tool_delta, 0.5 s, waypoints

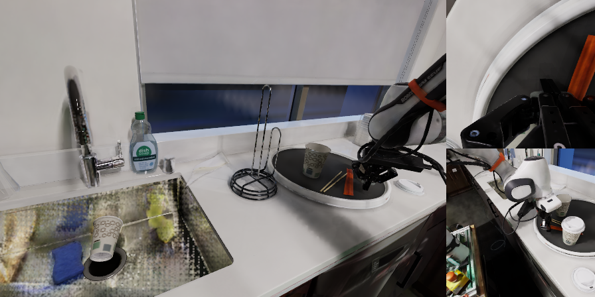R 511 372 621, 8 99 13, -91 2 42, 0. Camera 421, 3 40 92, 100 -7 0

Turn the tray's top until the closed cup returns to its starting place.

R499502502498501500500
